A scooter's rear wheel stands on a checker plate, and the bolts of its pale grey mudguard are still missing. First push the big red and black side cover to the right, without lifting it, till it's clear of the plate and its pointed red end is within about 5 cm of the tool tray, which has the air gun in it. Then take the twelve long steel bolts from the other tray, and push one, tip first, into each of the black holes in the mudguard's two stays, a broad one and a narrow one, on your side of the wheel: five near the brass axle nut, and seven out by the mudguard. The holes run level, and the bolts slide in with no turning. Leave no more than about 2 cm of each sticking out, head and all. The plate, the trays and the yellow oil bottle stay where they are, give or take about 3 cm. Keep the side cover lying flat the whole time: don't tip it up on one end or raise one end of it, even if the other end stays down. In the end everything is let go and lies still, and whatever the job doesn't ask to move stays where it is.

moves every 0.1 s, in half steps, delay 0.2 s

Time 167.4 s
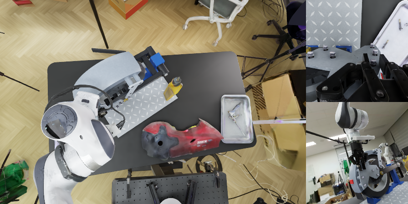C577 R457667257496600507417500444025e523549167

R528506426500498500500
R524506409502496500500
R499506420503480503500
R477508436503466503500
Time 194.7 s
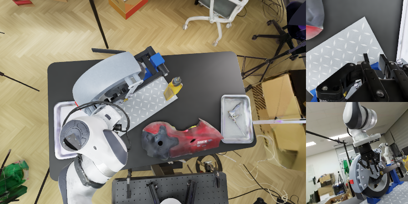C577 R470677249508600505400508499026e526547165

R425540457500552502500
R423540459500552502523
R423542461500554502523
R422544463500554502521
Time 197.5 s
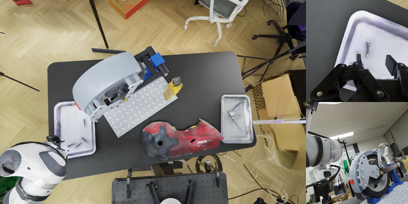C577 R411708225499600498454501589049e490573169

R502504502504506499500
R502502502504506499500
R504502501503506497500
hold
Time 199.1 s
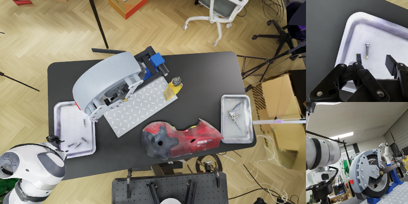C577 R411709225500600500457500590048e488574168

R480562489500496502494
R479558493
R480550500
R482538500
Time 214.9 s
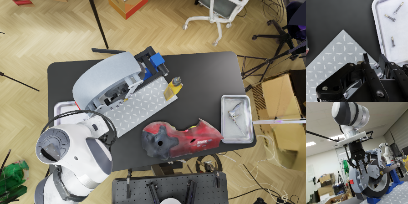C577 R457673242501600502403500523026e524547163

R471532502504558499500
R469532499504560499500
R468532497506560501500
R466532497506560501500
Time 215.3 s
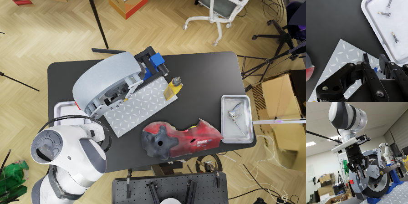C577 R454676241502600501411502545026e521549164

R466532495503560503500
R466532495503560503500
R466532497503560503500
R468532497503560503500
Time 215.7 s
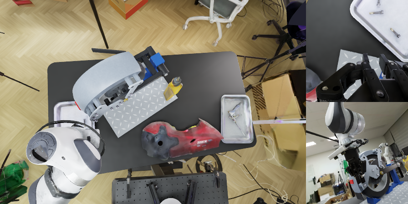C577 R450681240504600500430502571026e516551166

R466532497503560503500
R466532497505560503523
R466532497505560503523
R466532497505562503521
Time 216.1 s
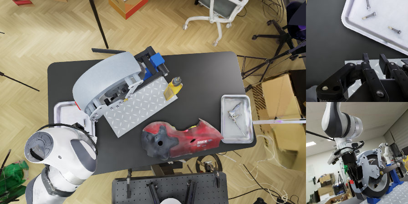C577 R446686239503600499453503588026e512554166

R468532497505562503512
R468532497505560503500
R468532497506560501500
R468530497506560501500
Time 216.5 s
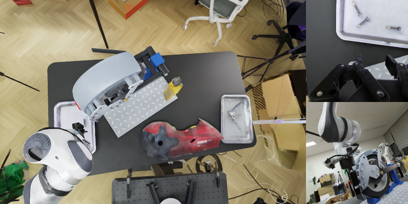C577 R442690237502600498480502598049e507556167

R466530497505560503500
R466530499505560503500
R467532499505562503500
R467532499506562501500
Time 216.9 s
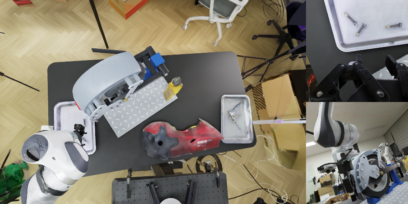C577 R439694235502600498508502600049e503559166

R467532499506562501500
R466532499508560502500
R464534498508558502500e448534468
R471526502508544502500e451530463
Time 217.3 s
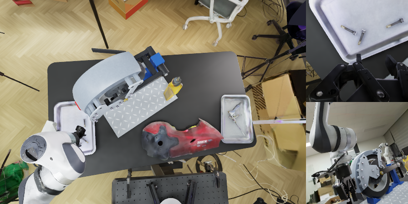C577 R435699234501600497537502593049e498563166

R475526503508530502500
R481524504508520502500
R484524507506514501500
R488520510506512501500e466528470
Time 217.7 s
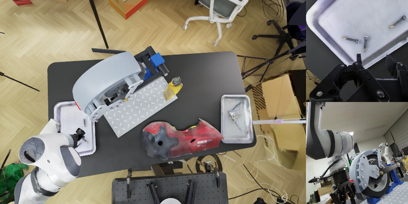C577 R431703232500600497554502584049e492567162

R488518510506510501500e463528465
R486518507506508501500
R487518501506504499500
R491516504504504499500
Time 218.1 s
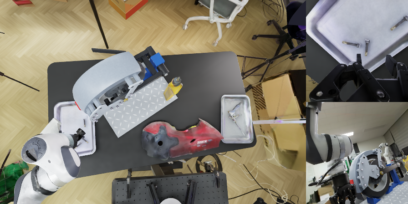C577 R430707232499600498558502581049e489570160

R496508507e478518477
R498500510e484512478
R500496508
R499496504
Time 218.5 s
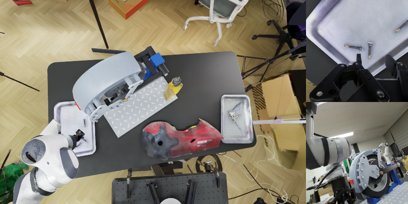C577 R428709232500600499559501581049e486573158

R501496504
R501496504
R501496504
hold
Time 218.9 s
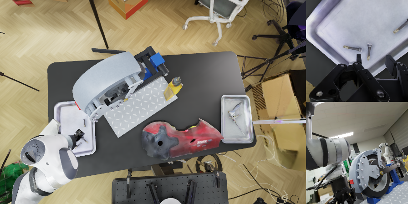C577 R428709232500600500559501580049e484574156

hold
hold
hold
hold
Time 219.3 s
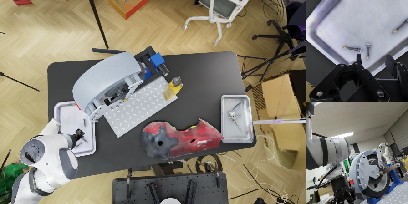C577 R428709233500600500560500580049e484574156

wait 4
R495518503500502500474
R490538508500502500474
R487556512500502500477
R485564513500500500486e463558502
R485560513500500502495e465556501
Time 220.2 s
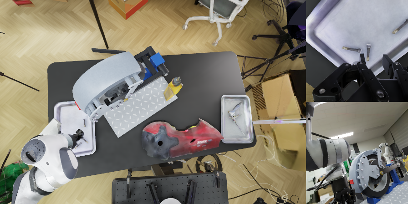C577 R428710233500600500560500580037e484575156

R487552512
R492540510
R492530508
R492524507e484528490
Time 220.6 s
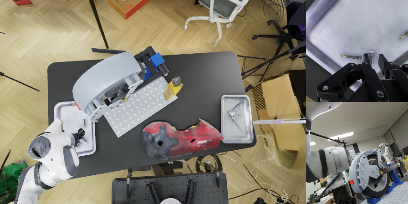C577 R427719234500600499561501579023e479582156

R494516507e486524489
R497516505
R499518504
R499514504
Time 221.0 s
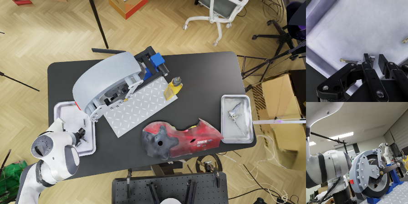C577 R426723234499600499561501579023e477586156

R501512504
R501510504e490516490
R501508504e492514490
R501506504
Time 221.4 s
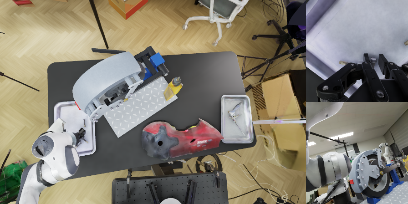C577 R426725234499600500560501580023e476588155

R502504502
hold
hold
hold
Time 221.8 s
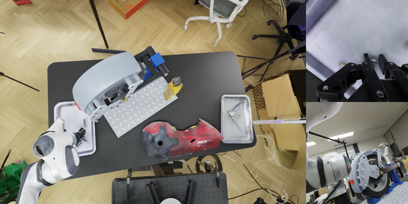C577 R425725234499600500560501580023e475589154

hold
hold
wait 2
R500500500500500500476
R498500500500500500476
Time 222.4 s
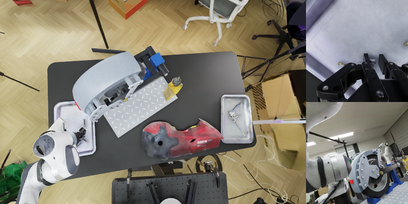C577 R426725235499600500560500580023e475590154

R498500500500500500478
R498500500500500500487
R500500500500500500487
R500500500500500500487
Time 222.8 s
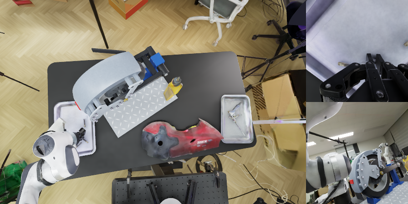C577 R426725235499600500560500580012e475589153

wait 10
R500472500
R502444500500498500490
R508422500500484500490
R513406495498468498490
R525410489498456498490
R536420483497452497490
R547432482497448497490
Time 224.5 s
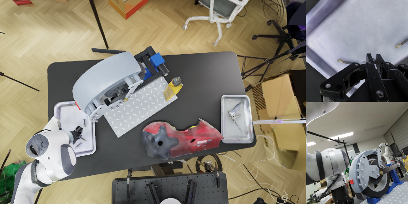C577 R425719237500600501555499583012e476587153

R553442481497446497490
R555446481497446497490
R555446481497446497490
R555446483496446499490
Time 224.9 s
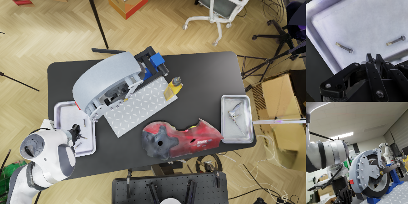C577 R428709238501600501529499596012e480579153

R553446483496444499490
R554446485498444500490
R554446487498444500490
R552446487498444500490
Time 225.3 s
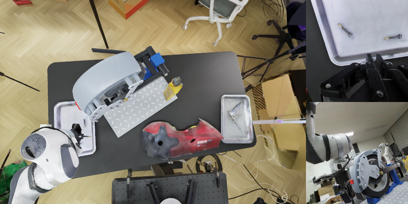C577 R433703238502600501501499600012e485572153

R552448489500444502490
R550448488500444502490
R552450489500444502490
R550450488500444502490
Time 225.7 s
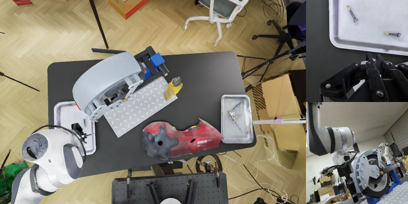C577 R439697239504600501473500596012e490566153

R550450488500444502490
R550450488502444502490
R548450488502444502490
R548452486502444502490
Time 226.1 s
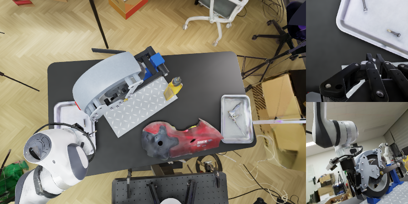C577 R443691239504600501451501587012e495561154

R548452486501444504490
R548452486501444504490
R548452488501444504490
R546452485501444504490
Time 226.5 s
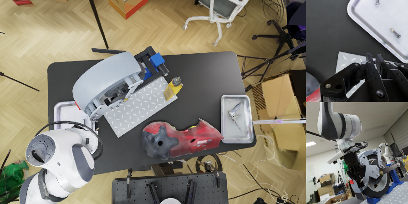C577 R449684240505600503427502568012e504555155

R546454485501442504490
R544454485501442504490
R544456485501442504490
R544456485501442504490
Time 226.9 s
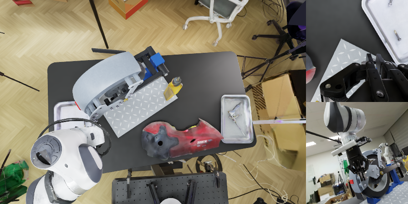C577 R454679241504600504412502548012e511551155

R544456485501442504490
R544456485501442504490
R543456483499442504490
R543456483499442504490
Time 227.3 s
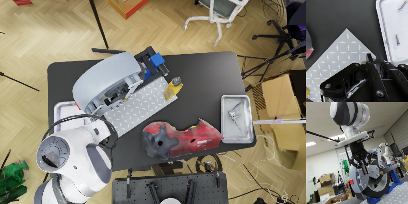C577 R460672242503600506402502518012e521546155

R543456481499444504490
R545456481499444504490
R545458479499442504490
R544458479497442503490
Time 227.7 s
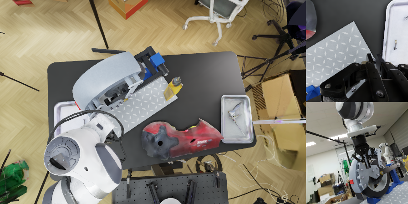C577 R465666243501600507400502491012e530544155

R544458479497442503490
R547454480499442504490
R551448482499444504490
R545446500499458504490
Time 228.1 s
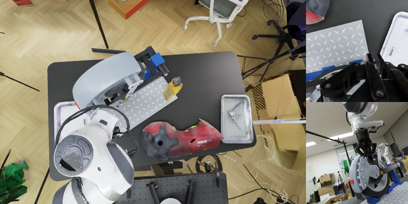C577 R471660243499600507407502464012e540542155

R537444516499472504490
R517460532500482502490
R501472541500488500490
R487486542500492498490
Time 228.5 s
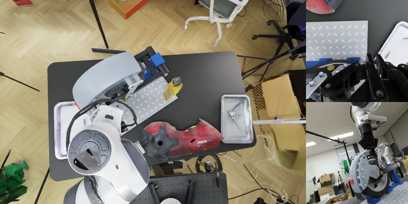C577 R477652245496600506415500447012e549541154

R480496535
R477504530
R478506526
R479506522
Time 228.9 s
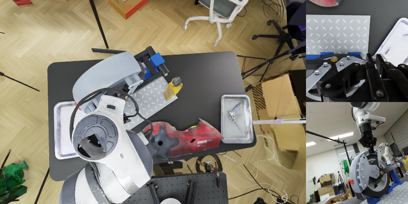C577 R477649251494600506417499444012e547541155

R484504519
R486502517
R486502515
R487502512
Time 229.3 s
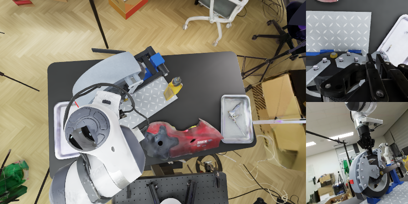C577 R475649254495600506417500444012e541542156

R488502510
R488502510
R490502506
R493502505
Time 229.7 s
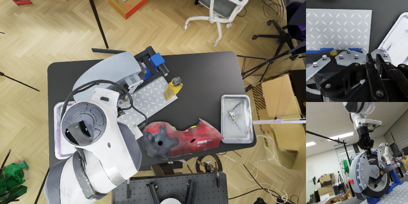C577 R474649256495600507417500444012e537542156

R496502501
R496500499
R496500499
R496500499
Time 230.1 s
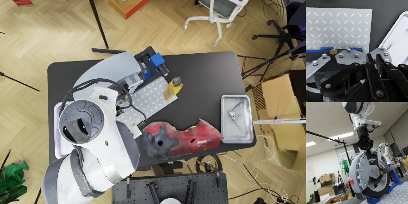C577 R473649257496600507417500444012e536543157

R496500499
R496502499
hold
hold
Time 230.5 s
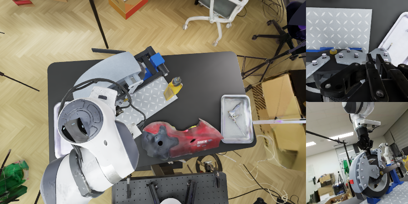C577 R473649257496600506418500443012e535543157

hold
hold
hold
hold
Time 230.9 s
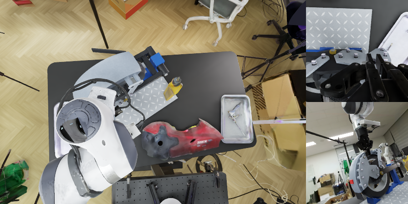C577 R473650257496600506418501443012e535543157

R498500502
R496500507
R496500507
R499500506
R499502504
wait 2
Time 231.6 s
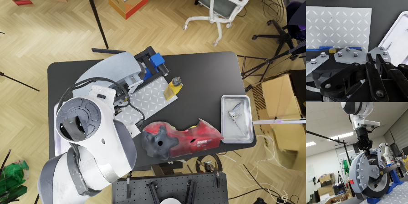C577 R472649257496600506418500443012e534543157

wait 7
R500500502
R499500506
R498500510
R495500511
R493500515
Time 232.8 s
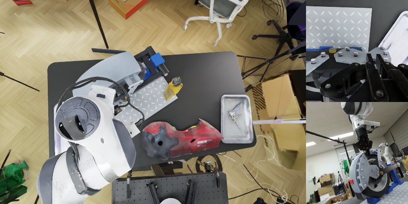C577 R472650257496600506418500443012e533543157

R490500516
R491500514
R490500516
R490500516
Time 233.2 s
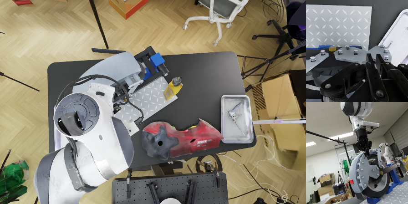C577 R471650259496600506418500443012e531544157

R490500518
R490502518
R488502520
R488502520
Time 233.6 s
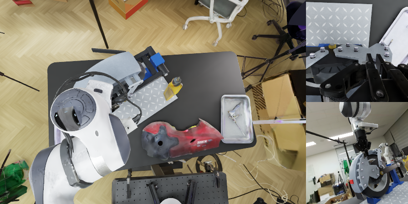C577 R470650261496600506418500443012e527545158

R490502516
R491502514
R494502509
R497500505
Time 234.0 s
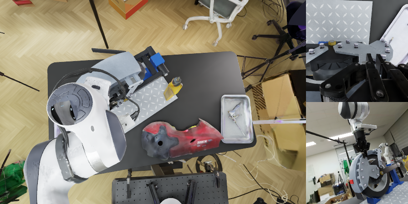C577 R468650263496600506418500443012e524546159

R499500504
hold
hold
hold
